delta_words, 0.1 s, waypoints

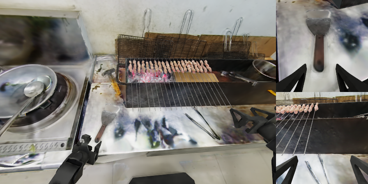R 484 407 198, -8 36 93, 100 1 8, 99. L -177 615 102, 22 64 73, 96 -1 -28, 55. Camera 667, 6 83 56, 100 -7 0

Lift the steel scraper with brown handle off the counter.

L left 1 up 2 away 2 tipaway 0 open 1
